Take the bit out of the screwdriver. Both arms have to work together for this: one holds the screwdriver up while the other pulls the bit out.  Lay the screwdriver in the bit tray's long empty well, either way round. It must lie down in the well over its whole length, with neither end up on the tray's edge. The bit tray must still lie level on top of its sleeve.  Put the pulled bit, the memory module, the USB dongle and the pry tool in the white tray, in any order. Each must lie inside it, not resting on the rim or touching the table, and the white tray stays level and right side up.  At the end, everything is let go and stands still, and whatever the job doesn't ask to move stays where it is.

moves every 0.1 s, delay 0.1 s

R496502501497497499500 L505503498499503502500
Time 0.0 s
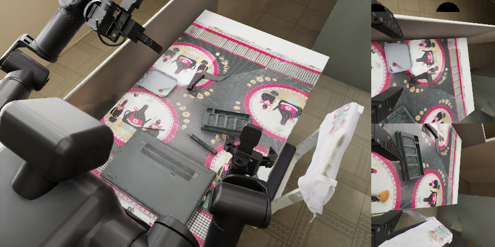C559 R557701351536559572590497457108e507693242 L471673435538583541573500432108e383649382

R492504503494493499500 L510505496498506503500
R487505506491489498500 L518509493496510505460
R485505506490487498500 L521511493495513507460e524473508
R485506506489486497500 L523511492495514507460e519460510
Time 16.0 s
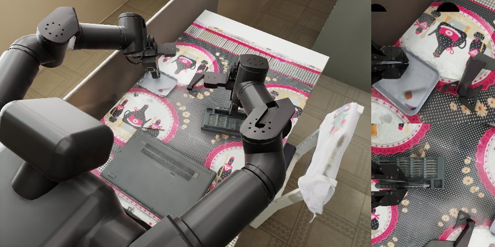C559 R547719394501599510519490598017e540625304 L467730451507595529502529404008e408628385

R502500499 L502500499
hold
hold
hold
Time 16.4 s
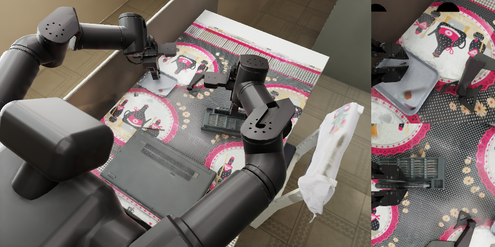C559 R547719394502599510519490598017e540625303 L468730451507595530502529404015e409628384

hold
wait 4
R500502500 L498492497499500501500
R500503500 L496483495498499502500
R499505500500501500490 L488483486495498504510
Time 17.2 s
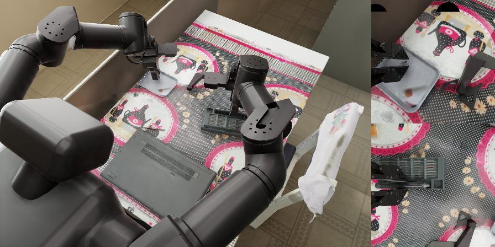C559 R547720393501600510519490598017e540625303 L467729450506596528502528404015e409627385

R499505501 L479490477492497506510
R498505502 L478495477492497506508
R499502502 L478494477492497507500
L477493475491496507500
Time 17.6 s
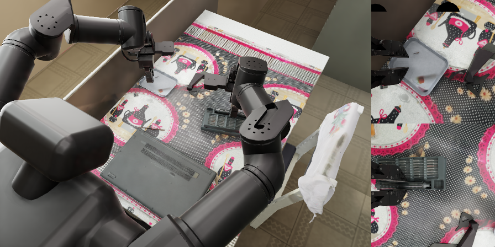C559 R547722393502600509520491597017e540626304 L460725441497598518504518402025e407621385

L480493477492497507500
R499500501500500500514 L479494477492497507500
R499500501500500500509 L479494476491497507500
R499500501500500500507 L481494478492497506500
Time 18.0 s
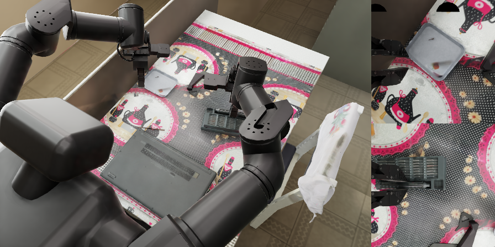C559 R547722393502600509520490597020e540627304 L451722430487599504508505400025e407618385

L488496488496498504500
L495499496
hold
R500493500
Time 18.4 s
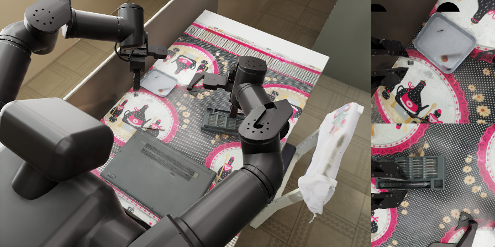C559 R547722394502600509520490597025e540626304 L447721426482598498511500401025e407617385

R500486500
R502488500
R502489500
R501489499
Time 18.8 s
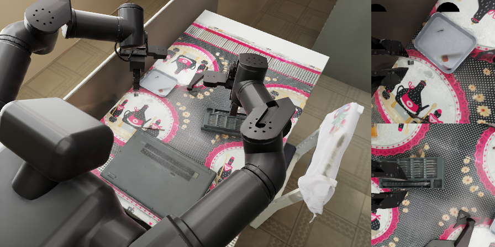C559 R547718394502600509520490598025e540624304 L447721426482598498510500401025e407617385

R501488501
R502490501
R501492500e504500496
R501492500e504500496
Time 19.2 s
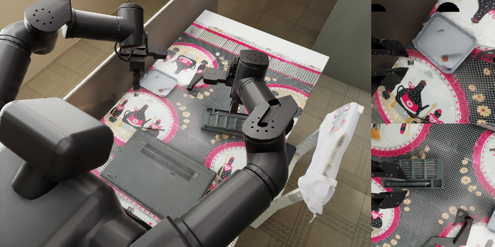C559 R547714394502600509520490598025e541623303 L447721426482598498510500401025e407616385

R499493499
R501493499
R502494500
R501497500
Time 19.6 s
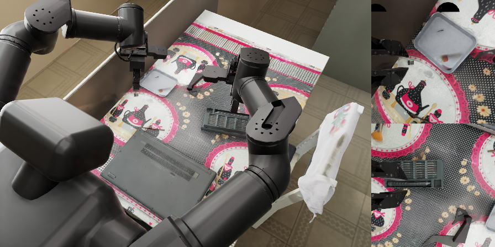C559 R547712394502600509520491598025e542622302 L447721426482598498510500401025e407616385

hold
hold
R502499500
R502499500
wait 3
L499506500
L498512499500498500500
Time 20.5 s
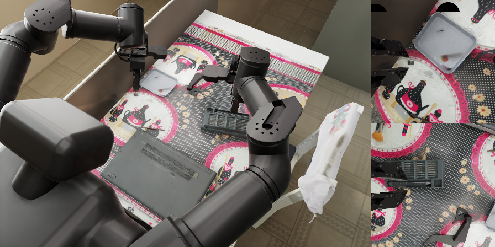C559 R547712393502600509520491597025e542622302 L447722426482598498510500401025e407617385

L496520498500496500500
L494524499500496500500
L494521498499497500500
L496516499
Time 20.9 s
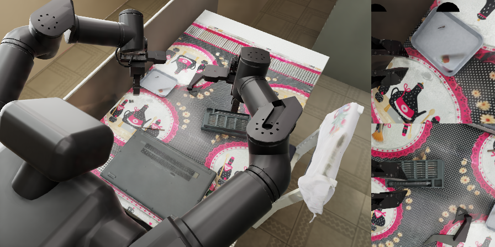C559 R547712393502600509520491597025e542622302 L446729425482598498514500401025e407621385

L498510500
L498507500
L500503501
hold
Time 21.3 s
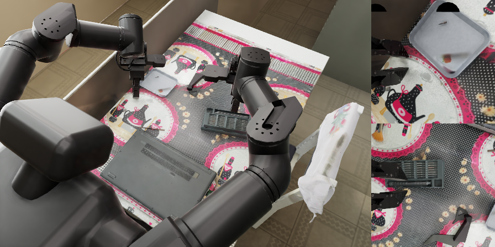C559 R547712393502600509520491597025e542622302 L445733425482598497515500401025e407624385

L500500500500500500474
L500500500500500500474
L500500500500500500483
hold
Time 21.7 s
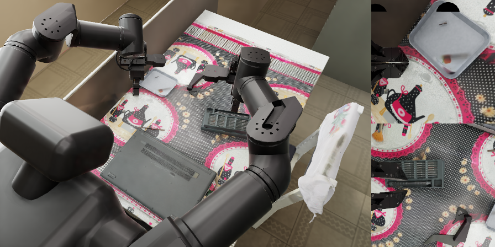C559 R547712393502600509520491597025e542622302 L445733425482598497515500401001e407624385

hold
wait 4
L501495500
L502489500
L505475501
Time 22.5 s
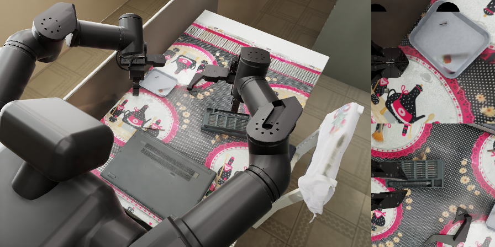C559 R547712393502600509520491597025e542622302 L445732425482598497515500401000e407623385

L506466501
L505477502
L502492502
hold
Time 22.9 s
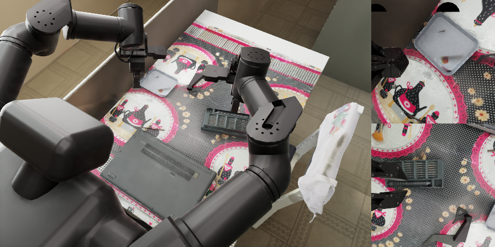C559 R547712393502600509520491597025e542622302 L447723426482598497515500401000e407618385

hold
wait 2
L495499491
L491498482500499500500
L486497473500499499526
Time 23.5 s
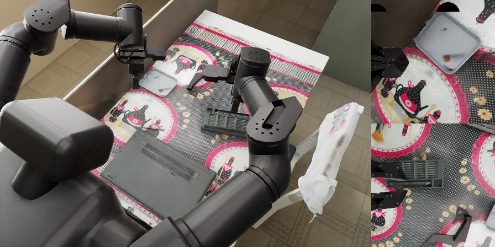C559 R547712393502600509520491597025e542622302 L445723423482598498515500401000e404617385

L487497471500499499526
L488497472499500499521
L495498483499500499508e490491500
L494498487e494489499
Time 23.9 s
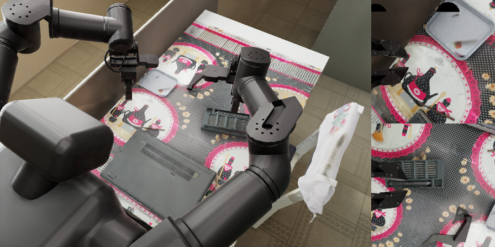C559 R547712393502600509520491597025e542622302 L440722413483598497517500401024e394616386

L491498490
L491499488
L494499489
L496498491e497491499
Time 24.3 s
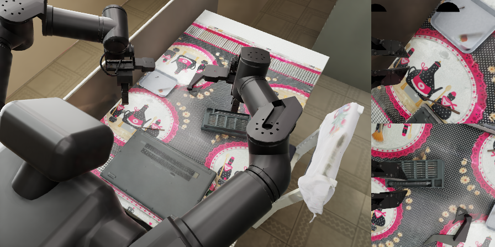C559 R547712393502600509520491597025e542622302 L437722408483598497517500401025e391613386

L497498493e499489498
L495499497
L496500495
L496500494
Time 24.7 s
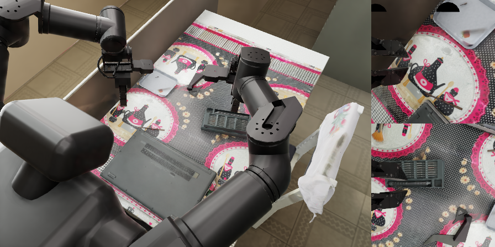C559 R547712393502600509520491597025e542622302 L436721405483598497517500401025e390611386

L496499494
L498499496e501493499
Le503493499
hold
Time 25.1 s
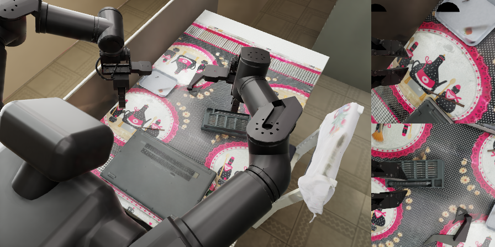C559 R547712393502600509520491597025e542622302 L435721403483599497517500401025e389610386

hold
hold
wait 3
L499506500500499500500
L498512500500498500500
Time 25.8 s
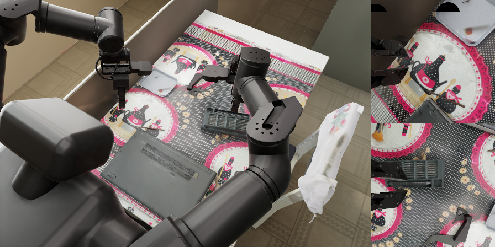C559 R547712393502600509520491597025e542622302 L435721403483599497517500401025e389609386

L495521500500497501500
L494525499500497501500
L494522499
L496516499
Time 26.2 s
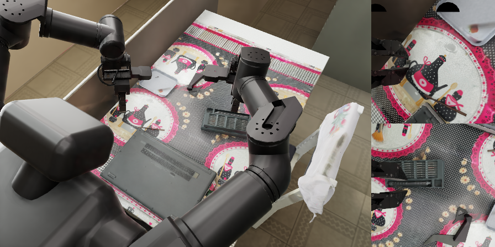C559 R547712393502600509520491597025e542622302 L434729403483598496520500402025e390613386

L498510501
L498507501
L499503501
hold
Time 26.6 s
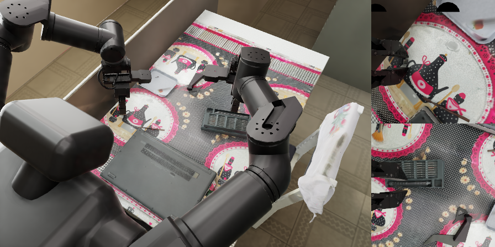C559 R547712393502600509520491597025e542622302 L433733403483598496520500402025e390615387

L499500501501499500475
L499500501501499500475
L499501501500500500483
L499501501500500500487
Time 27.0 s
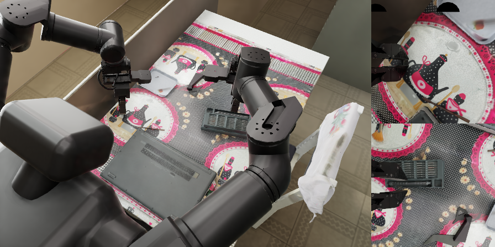C559 R547712393502600509520491597025e542622302 L433733403483598497521500402013e390615387

L500500500500499500487
L500500500500499500487
hold
hold
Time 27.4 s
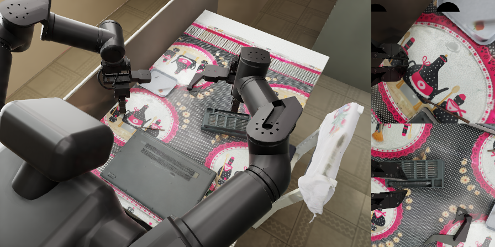C559 R547712393502600509520491597025e542622302 L433733403483598496521500402013e390615387

L501494500
L502488501
L505475502
L507466501
L507477502
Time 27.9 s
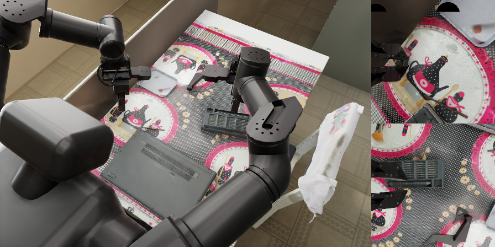C559 R547712393502600509520491597025e542622302 L433727403482598496522500402013e390613386

L504492501
hold
hold
L507500510502501499490
L514500520503501498490
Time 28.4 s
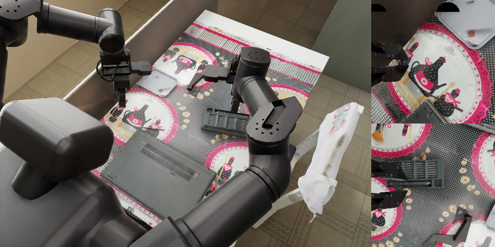C559 R547712393502600509520491597025e542622302 L435723404483598497521501402013e390610386

L519500527504500498490
L521500530505500497490
L521501529505501497490
L520501529505501498490
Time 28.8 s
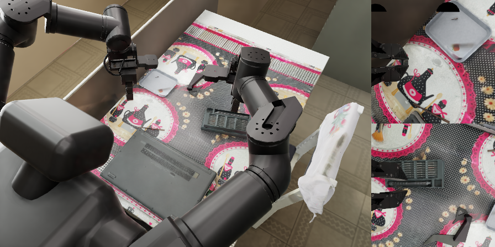C559 R547712393502600509520491597025e542622302 L442723415486599503520506402013e396611386

L520501530505500498490
L519501530505500497490
L519501530505500497490
L519501530505500497490
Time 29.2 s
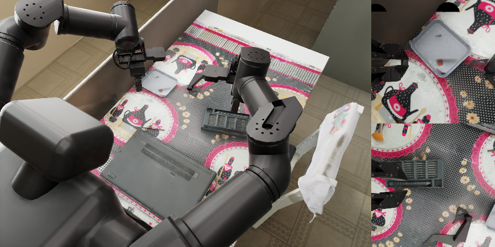C559 R547712393502600509520491597025e542622302 L451724427490599510520512403013e403614385

L519501529505500498490
L517503528505500498490
L516504524504500498490
L511504521504500499490
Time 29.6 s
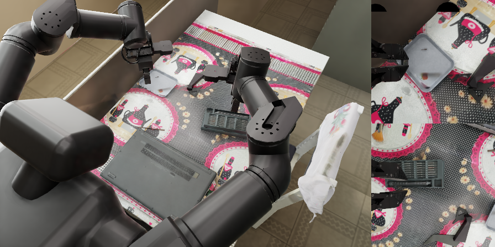C559 R547712393502600509520491597025e542622302 L459724439494598517520518404013e411617384

L509502516503500499490
L505506509
L502509506
L501511503
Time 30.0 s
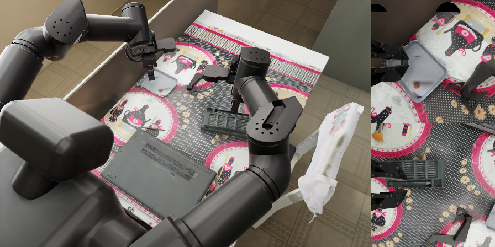C559 R547712393502600509520491597025e542622302 L462726444495598520520520404013e415621382

L501508503
L501506503e499508500
L500506503e498508501
L502505499
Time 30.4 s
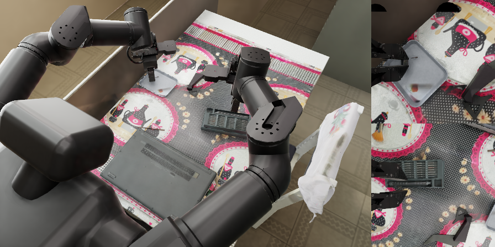C559 R547712393502600509520491597025e542622302 L462730446495598520519521404013e417625382

L500504500
L501504501
L501503500501500499514
L501501500501500499513
